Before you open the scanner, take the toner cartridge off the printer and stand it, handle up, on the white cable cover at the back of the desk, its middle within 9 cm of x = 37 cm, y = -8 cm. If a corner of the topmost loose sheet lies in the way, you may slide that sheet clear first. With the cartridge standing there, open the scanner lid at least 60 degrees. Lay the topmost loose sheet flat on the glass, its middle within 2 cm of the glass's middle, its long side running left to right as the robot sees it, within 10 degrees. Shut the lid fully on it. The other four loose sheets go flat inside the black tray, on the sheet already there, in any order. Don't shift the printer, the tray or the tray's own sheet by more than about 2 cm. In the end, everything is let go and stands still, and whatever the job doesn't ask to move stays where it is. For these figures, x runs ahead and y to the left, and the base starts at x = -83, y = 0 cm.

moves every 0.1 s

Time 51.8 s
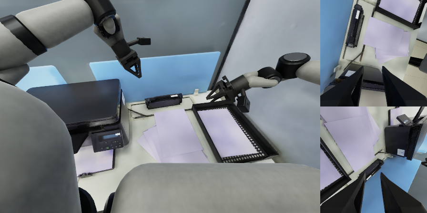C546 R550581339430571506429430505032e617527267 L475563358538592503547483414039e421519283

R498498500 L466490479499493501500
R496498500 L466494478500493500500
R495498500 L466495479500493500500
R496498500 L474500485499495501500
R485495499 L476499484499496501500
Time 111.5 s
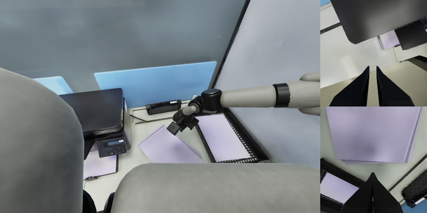C546 R529625325492599492430500572000e600530287 L373578284503597525599501484014e429493216

R521488472498501502500
R520489475498502502500
R512492482
R510492486499501501500
R509492486499500502500
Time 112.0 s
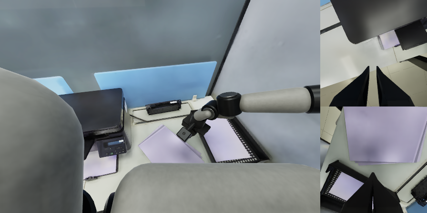C546 R536621315490599490432500573000e606524278 L373578284503597525599501484014e429493216

R508493484
R508495489499500501500
R505495491
R504495493499500501500
R504495494
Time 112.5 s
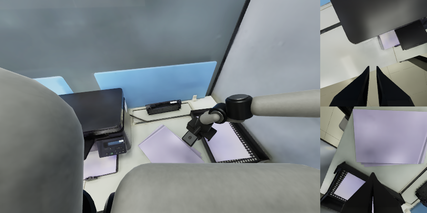C546 R540620310489599489432501574000e609521273 L373578284503597525599501484014e429493216

R503496494
R503496493
R503496493499500501500
R501496496
R500497499
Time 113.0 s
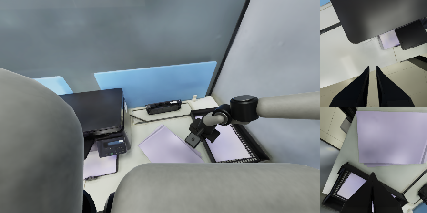C546 R541619308488599488433501574000e610520270 L373578284503597525599501484014e429493216

R498497499
R498498499
R498498499
R498498499
R499498499
R499498500
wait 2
R500509488500500498500
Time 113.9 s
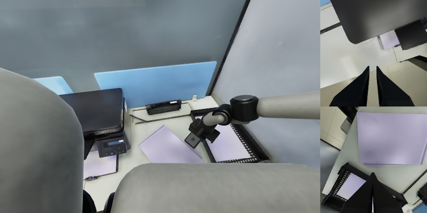C546 R541619307488599488433501574000e610520271 L373578284503597525599501484014e429493216

R500519477501500496500
R501525472501500495500
R499515484
R499515485501500497500
R500520480502501495500
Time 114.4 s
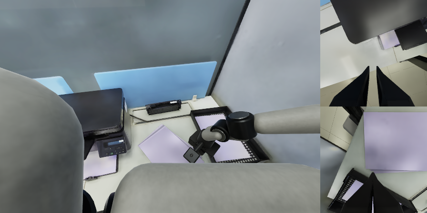C546 R542628296495599489434505575000e609523272 L373578284503597525599501484014e429493216

R498525471501500495500
R496516481
R497515485501499498500e492509513
R499520481502500496500e490515516
R500525475501500495500
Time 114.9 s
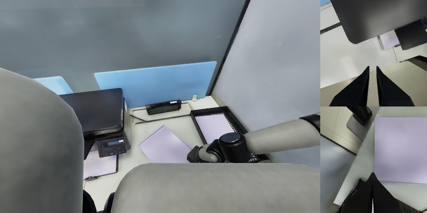C546 R541637286500599489434509575000e606529278 L373578284503597525599501484014e429493216

R498527480501500497500
R497526486
R498523489501500498500
R499514493
R498512497
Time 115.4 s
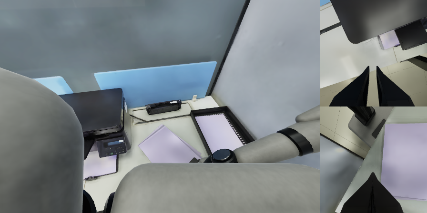C546 R540648277504599488435512575000e603541282 L373578284503597525599501484014e429493216

R499512500
R500513500
R499510500
R499508501
R499508501e502511496
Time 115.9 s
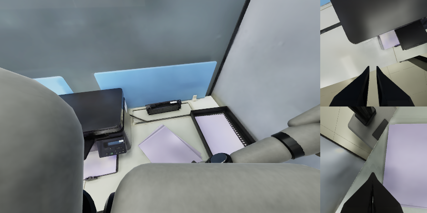C546 R540653276504599488435512575000e602546283 L373578284503597525599501484014e429493216

R499508501e502511495
R501508499
R504506500
R502503502
R501501503
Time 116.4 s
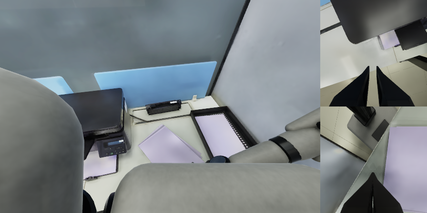C546 R539656275504599488434512575000e602549282 L373578284503597525599501484014e429493216

R501501503
R501501503
R501500503
R501500503
hold
hold
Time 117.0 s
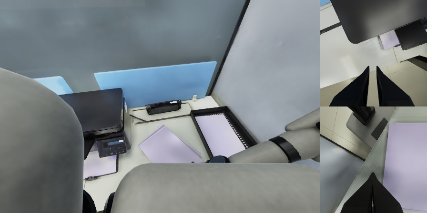C546 R540656276505599489435511575000e602549282 L373578284503597525599501484014e429493216

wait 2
R500500500
R500502499
R500503499
R499503500
R498502501
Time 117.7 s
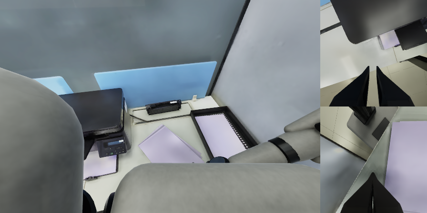C546 R540658276505599489435512575000e602550282 L373578284503597525599501484014e429493216

R498502501
R498502501
R498502501
R500500500
hold
R500499500
R500498500
R500497500
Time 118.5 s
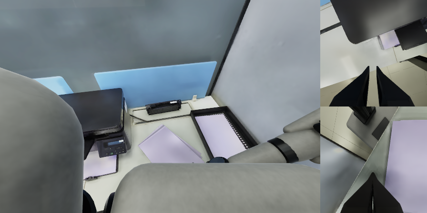C546 R541658276505599489435512575000e602550282 L373578284503597525599501484014e429493216

R499497501
hold
R499499502
R499501503
R499502504
R498502506
R499500511
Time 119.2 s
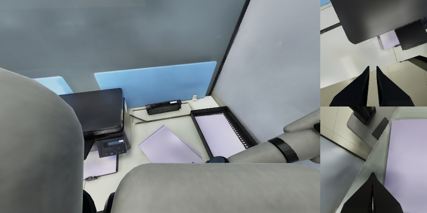C546 R541658276505599488435513575000e602550282 L373578284503597525599501484014e429493216

R498497515501499500500
R498495518501498500500
R497495519502498500500
R498498510500497500500
R498502507499497500500
